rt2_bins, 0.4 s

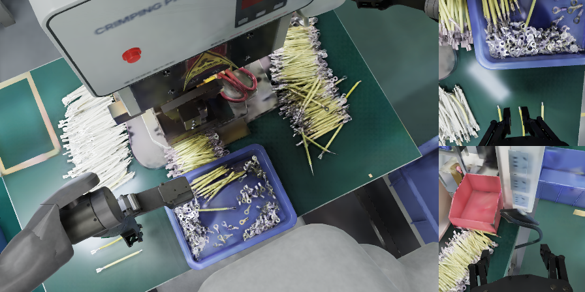R 474 -431 144, 77 32 -56, 38 -93 0, 72. L 276 149 51, 0 -12 -99, -100 4 0, 17. Camera 129 47 1061, 20 -10 -98, -45 -90 0

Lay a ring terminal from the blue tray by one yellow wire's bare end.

0 128 128 128 128 128 128 0 108 99 128 112 130 125 193
